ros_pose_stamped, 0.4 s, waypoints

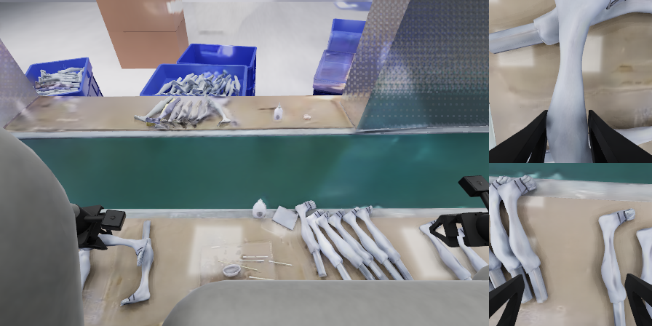R 351 -433 162, 47 2 -88, 7 -100 1, 88. L 358 430 85, 2 -22 -98, -100 -1 -2, 34. Base. Camera 64 61 686, 69 0 -72, 0 -100 0
right_pose: {position: {x: 0.3512, y: -0.4330, z: 0.1621}, orientation: {x: -0.970, y: -0.035, z: -0.241, w: 0.003}}
right_gripper: {position: 0.0885}
left_pose: {position: {x: 0.3581, y: 0.4303, z: 0.0848}, orientation: {x: 0.705, y: -0.701, z: 0.085, w: 0.071}}
left_gripper: {position: 0.0339}
base: {forward: 0.0000, left: 0.0000, turn_left: 0.000}

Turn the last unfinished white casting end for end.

right_pose: {position: {x: 0.3510, y: -0.4326, z: 0.1628}, orientation: {x: -0.970, y: -0.038, z: -0.242, w: 0.001}}
right_gripper: {position: 0.0895}
left_pose: {position: {x: 0.3593, y: 0.4276, z: 0.0835}, orientation: {x: 0.479, y: -0.871, z: 0.054, w: 0.091}}
left_gripper: {position: 0.0000}
